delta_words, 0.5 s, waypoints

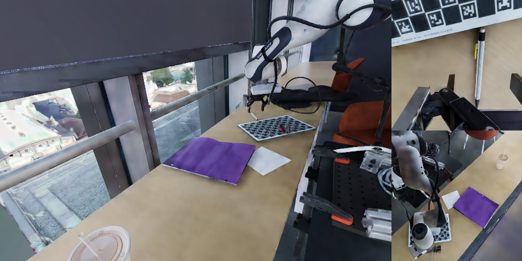R 298 370 1004, 0 98 20, -100 1 -4, 68. Camera 414, -4 42 91, 100 9 0

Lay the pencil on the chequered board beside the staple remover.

R left 3 down 14 away 3 ccw 1 close 43
